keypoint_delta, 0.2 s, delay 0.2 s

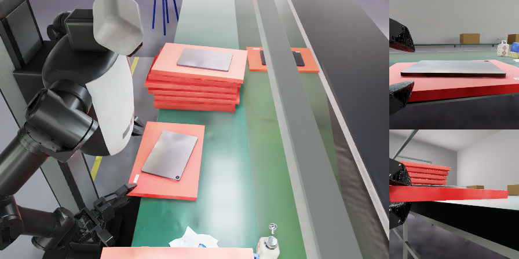R -234 1003 737, 71 0 70, 0 100 0, 21. L -235 948 1013, 90 22 -37, -20 98 8, 47. Camera 1013, 0 68 73, 100 0 0

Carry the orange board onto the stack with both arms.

R500500500500521500500479500 L490530555501491489495480490
